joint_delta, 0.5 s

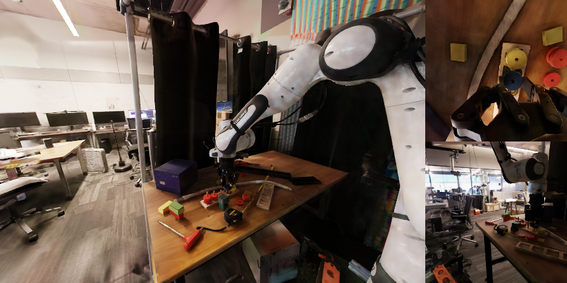R joints -4 17 0 -122 1 139 -92, 574 -31 48, -1 1 -100, -100 5 1, 36. Camera 135 471 457, 71 -66 -24, -69 -72 -3

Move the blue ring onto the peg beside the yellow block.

R507497495499501500501464
